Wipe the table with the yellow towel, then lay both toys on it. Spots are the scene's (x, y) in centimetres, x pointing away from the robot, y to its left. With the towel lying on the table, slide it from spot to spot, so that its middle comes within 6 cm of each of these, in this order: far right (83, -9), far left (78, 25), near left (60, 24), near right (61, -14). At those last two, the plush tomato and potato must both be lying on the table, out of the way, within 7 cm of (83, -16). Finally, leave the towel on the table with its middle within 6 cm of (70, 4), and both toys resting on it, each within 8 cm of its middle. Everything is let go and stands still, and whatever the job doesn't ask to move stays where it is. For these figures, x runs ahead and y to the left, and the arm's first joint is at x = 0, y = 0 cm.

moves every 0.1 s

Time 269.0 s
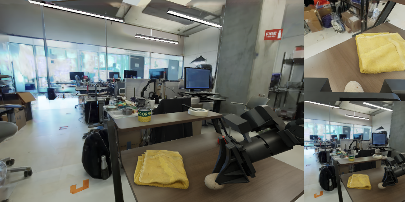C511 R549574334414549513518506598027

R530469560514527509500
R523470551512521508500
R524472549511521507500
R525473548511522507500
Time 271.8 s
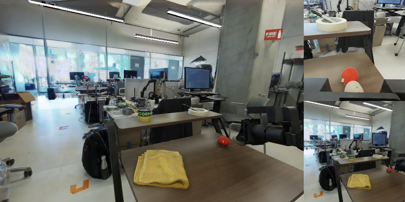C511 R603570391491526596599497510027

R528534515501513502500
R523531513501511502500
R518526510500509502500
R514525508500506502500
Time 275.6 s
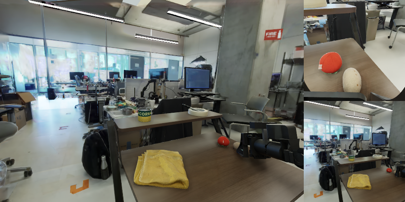C511 R612586392496530595600500505060

R496463487494482499500
R494467481493486498500
R491472476491490498500
R491474476491492498500
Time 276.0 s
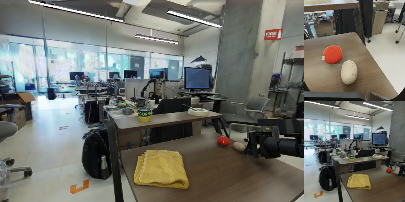C511 R615583386488539591599501512060

R491481485494493498500
R491487493497494498500
R490493499499494499500
R491499500499494499500
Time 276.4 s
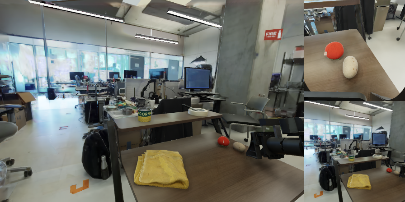C511 R615583383488542590599501513060

R491499501500494499460
R490499502500495499460
R489499503500495499465
R490498505501495499486
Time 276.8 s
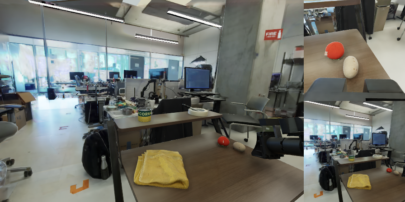C511 R615583383487542590599501513003

R491498506501495499506
R490499506501495499500
R490500506501495499500
R490500506501495499500
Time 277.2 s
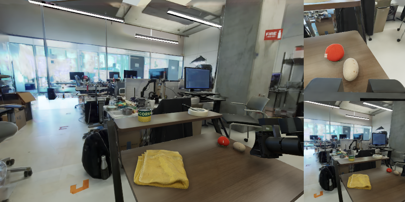C511 R615583384487540591599501513008

R490500505501495499500
R490500505501495499500
R490499507502495499500
R490499508503495499500
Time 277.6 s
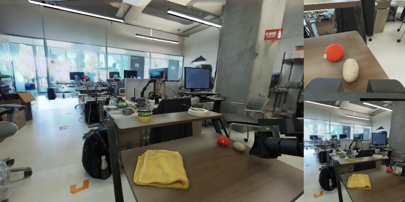C511 R614584386487539591599501513008

R489498510504495499500
R489497512505495499500
R489495514506495499500
R489494515507495500500
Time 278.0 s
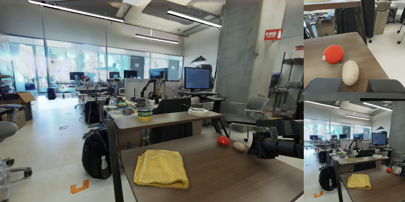C511 R614585388487537592599501513008

R489493515507495500500
R488493514507495500500
R488493514507495500500
R488493514507495499500
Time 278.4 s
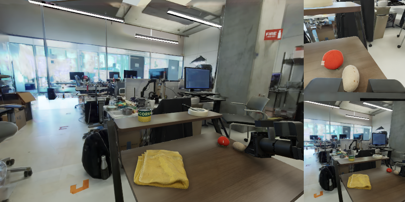C511 R613585391487533594599501514008

R488493514507495499500
R488493513507495499500
R489494512507495499500
R489494512507495499500
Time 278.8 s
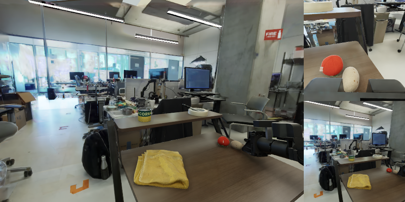C511 R613584395486526596599502514008

R490495510507495499500
R490495508507495499500
R489495506507495499500
R489494506507495499500
